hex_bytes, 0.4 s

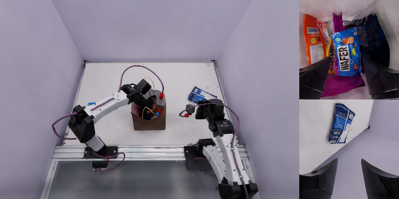R 344 769 394, 0 65 76, 0 -76 65, 55. L 3 807 353, 59 79 -16, -6 -15 -99, 76. Camera 969, 0 87 49, 100 -1 0

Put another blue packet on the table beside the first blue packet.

8008008008008008005FE7AA7F086A7F57F87FD225
